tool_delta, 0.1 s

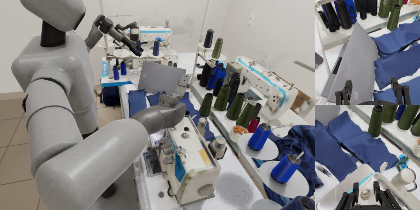R 106 524 571, 32 67 67, 91 0 -42, 27. L -109 476 1088, 80 59 -14, -14 -4 -99, 72. Camera 786, 0 65 76, 100 0 0

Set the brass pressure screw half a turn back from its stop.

R498491501468499524500
